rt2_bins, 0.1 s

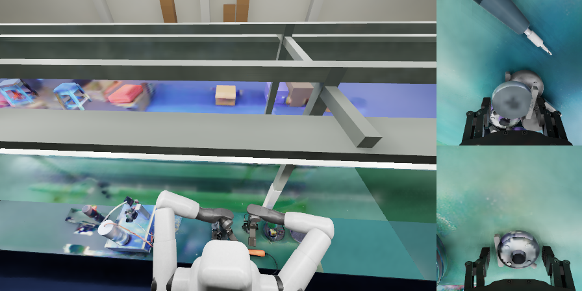R 322 -167 18, -2 -1 -100, 3 100 -1, 65. L 267 5 43, -2 0 -100, -61 79 2, 55. Camera -44 9 1203, 69 4 -72, 5 -100 -1

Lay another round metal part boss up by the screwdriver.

0 128 128 132 128 128 128 26 128 128 128 128 128 128 203
